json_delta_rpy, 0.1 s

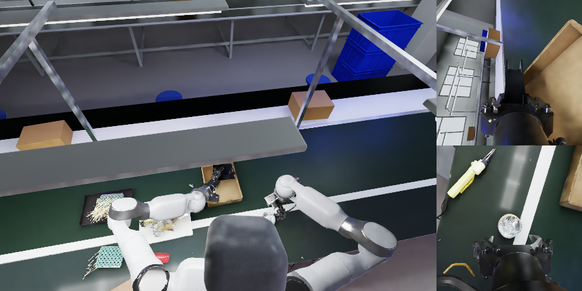R 409 -269 104, 0 1 -100, 87 50 0, 88. L 650 9 113, 83 -45 -34, -38 -1 -93, 38. Camera -71 15 1257, 63 2 -78, 4 -100 1

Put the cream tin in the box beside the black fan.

{"right": {"position": {"x": 0.3, "y": -1.0, "z": 0.5}, "rotation": {"roll": -0.2, "pitch": -0.1, "yaw": 0.1}}, "left": {"position": {"x": 7.6, "y": -1.5, "z": -1.6}, "rotation": {"roll": -0.6, "pitch": 0.1, "yaw": 0.0}, "grip": 0.00}}
